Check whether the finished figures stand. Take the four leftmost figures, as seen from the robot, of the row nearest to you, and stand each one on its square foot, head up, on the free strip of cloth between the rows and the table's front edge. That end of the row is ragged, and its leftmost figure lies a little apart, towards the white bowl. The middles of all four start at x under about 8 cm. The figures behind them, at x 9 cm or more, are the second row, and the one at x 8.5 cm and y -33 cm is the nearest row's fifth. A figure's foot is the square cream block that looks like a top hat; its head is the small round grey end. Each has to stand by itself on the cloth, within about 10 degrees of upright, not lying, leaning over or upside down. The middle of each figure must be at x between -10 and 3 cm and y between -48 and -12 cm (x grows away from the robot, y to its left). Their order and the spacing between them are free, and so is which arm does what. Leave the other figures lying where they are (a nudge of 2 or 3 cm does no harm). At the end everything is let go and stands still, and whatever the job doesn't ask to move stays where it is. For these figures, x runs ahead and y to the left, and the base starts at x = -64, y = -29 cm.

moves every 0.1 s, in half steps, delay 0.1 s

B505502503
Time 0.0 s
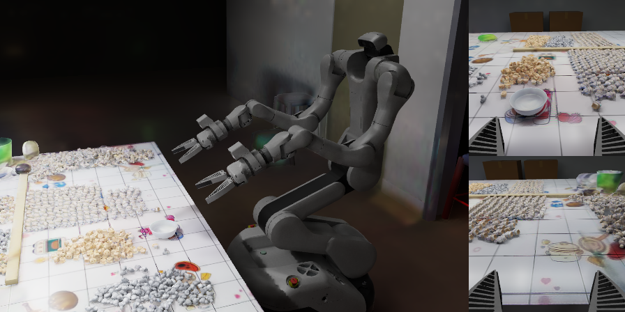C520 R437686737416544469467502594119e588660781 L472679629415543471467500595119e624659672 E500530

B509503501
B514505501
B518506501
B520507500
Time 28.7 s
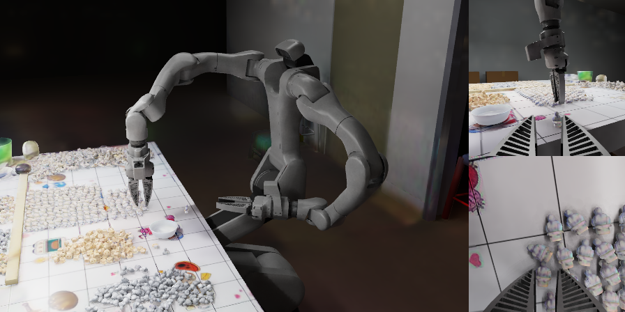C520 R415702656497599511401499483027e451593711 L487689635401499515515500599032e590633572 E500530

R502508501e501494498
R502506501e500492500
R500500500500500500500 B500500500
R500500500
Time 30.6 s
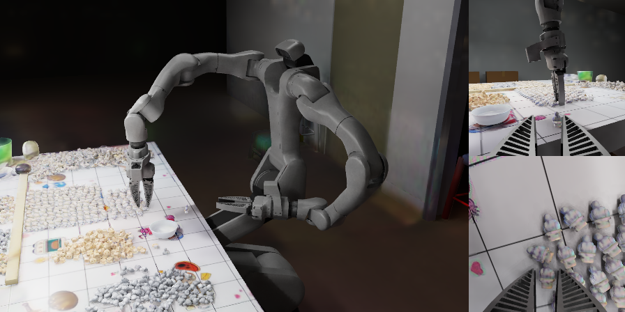C520 R416703656499599511400499494027e452593708 L487689635401499515515500599032e590633572 E500530

hold
hold
R501500498500500500495
R501500498500500500495
R500500500500500500495
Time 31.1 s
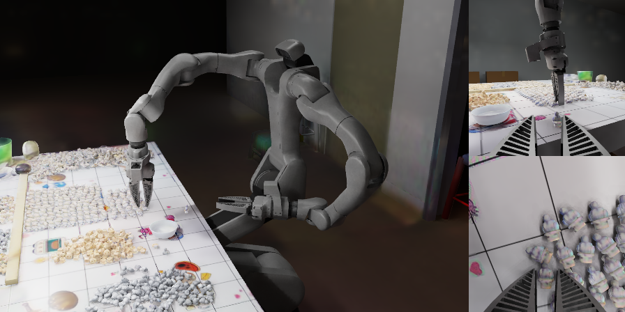C520 R416703656498599511400499494024e452593708 L487689635401499515515500599032e590633572 E500530

R500500500500502500495
R500500500500502500495
R500500500500500500495
R502500501500500500495
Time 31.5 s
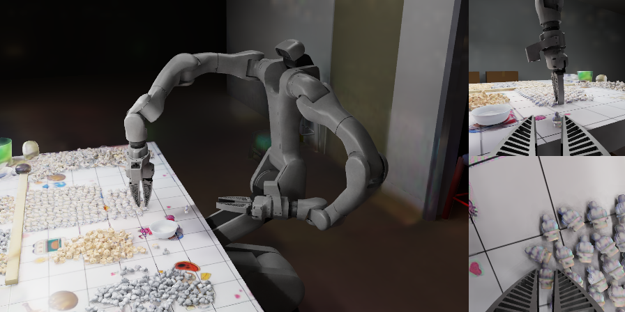C520 R416703656498599511400499495019e452593708 L487689635401499515515500599032e590633572 E500530

R500500500500500500495
R502492501498500499509
R500482500
R497466501
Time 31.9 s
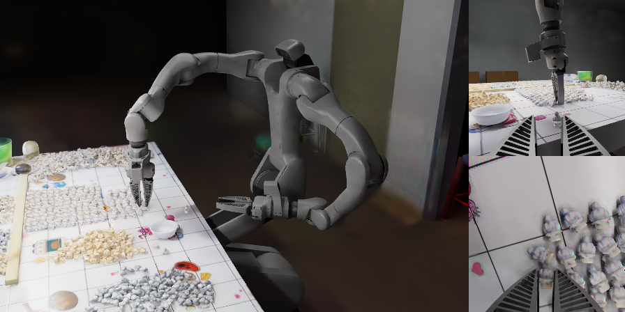C520 R417702656499599510400499494019e452592709 L487689635401499515515500599032e590633572 E500530

R498454499
R498450499
R498452499e501454496
R497470501e503466497
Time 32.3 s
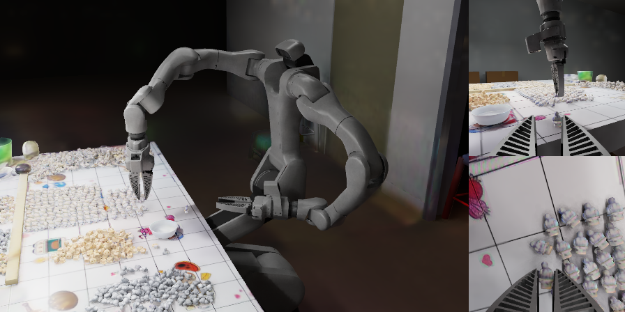C520 R417695656499599510400500495019e451587710 L487689635401499515515500599032e590633572 E500530

R490484499
R496498501
hold
hold
